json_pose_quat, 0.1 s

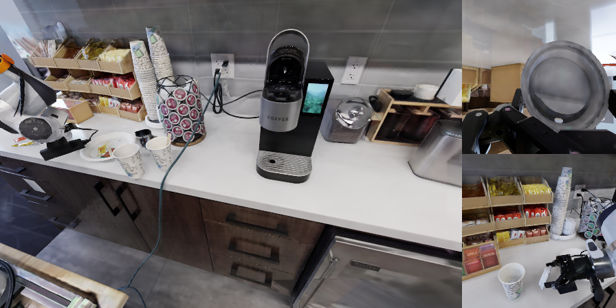R 513 391 77, 49 76 -43, -84 55 1, 88. Camera 57 -590 495, 75 26 -61, 31 -95 -3
{"arm": {"position": [0.513, 0.391, 0.077], "rotation": [0.470, -0.401, 0.743, 0.258], "gripper": 0.088}}

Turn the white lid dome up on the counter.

{"arm": {"position": [0.515, 0.392, 0.077], "rotation": [0.471, -0.402, 0.742, 0.257]}}
